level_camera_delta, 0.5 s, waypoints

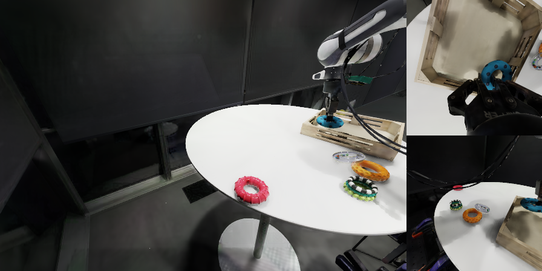R 563 307 691, 3 98 -19, -48 -15 -87, 30. Camera 372, -2 47 88, 100 4 0

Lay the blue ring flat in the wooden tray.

R500532500499503499470
